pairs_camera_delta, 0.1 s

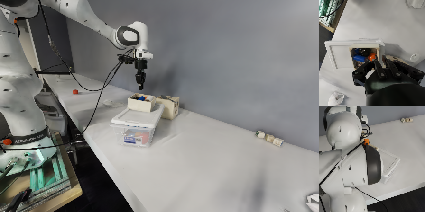R -115 -115 764, -5 95 31, 16 -30 94, 24. Camera 370, 5 -95 -32

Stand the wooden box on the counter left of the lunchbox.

position x=+0 y=+2 z=+2 rotation rx=+0.1 ry=+0.1 rz=+0.1 grip=-1
